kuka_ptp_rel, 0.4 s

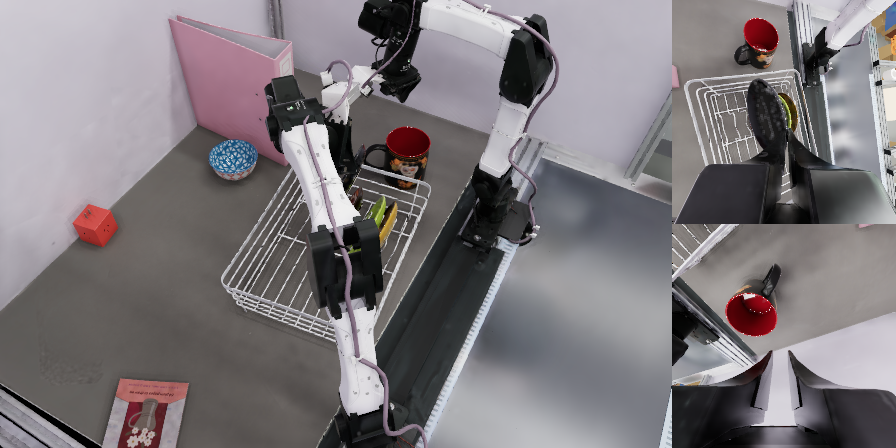R joints -6 87 88 -83 -6 -75, 278 -354 213, 13 9 -99, 93 -36 9, 24. L joints -44 114 122 -70 48 32, 238 -68 268, -29 -75 -59, -94 12 32, 5. Camera -107 614 1031, 31 -55 -78, -87 -49 0

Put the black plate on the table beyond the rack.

R: GRIP(23.4)
L: PTP_REL {A1 3.23, A2 -5.46, A3 -3.60, A4 1.57, A5 -8.09, A6 2.38}
L: GRIP(0.0)
